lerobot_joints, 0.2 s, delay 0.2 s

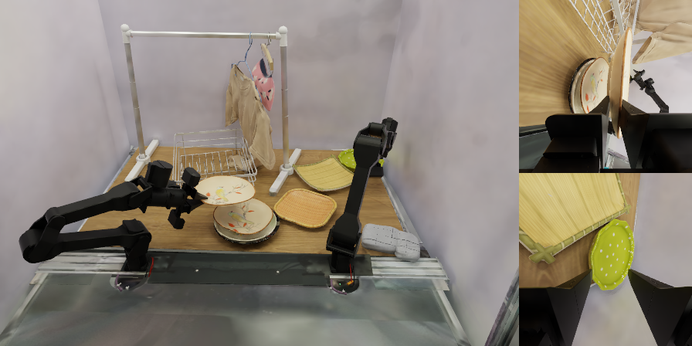R joints -27 121 90 -17 -22 -111, 518 -496 83, 71 5 -70, 70 2 71, 53. L joints -52 20 17 -23 1 -90, 142 115 140, 54 -72 -44, 26 -35 90, 6. Camera -813 -78 822, 85 2 -52, 2 -100 0
{"right_j1.pos": -26.9, "right_j2.pos": 121.4, "right_j3.pos": 89.5, "right_j4.pos": -16.8, "right_j5.pos": -21.8, "right_j6.pos": -110.6, "right_grip.pos": 61, "left_j1.pos": -52.1, "left_j2.pos": 20.3, "left_j3.pos": 17.1, "left_j4.pos": -22.6, "left_j5.pos": 1.3, "left_j6.pos": -89.5, "left_grip.pos": 7}

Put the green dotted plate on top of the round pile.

{"right_j1.pos": -27.1, "right_j2.pos": 124.1, "right_j3.pos": 89.2, "right_j4.pos": -13.3, "right_j5.pos": -21.8, "right_j6.pos": -111.9, "right_grip.pos": 63, "left_j1.pos": -52.0, "left_j2.pos": 20.3, "left_j3.pos": 17.2, "left_j4.pos": -22.6, "left_j5.pos": 1.3, "left_j6.pos": -89.5, "left_grip.pos": 0}
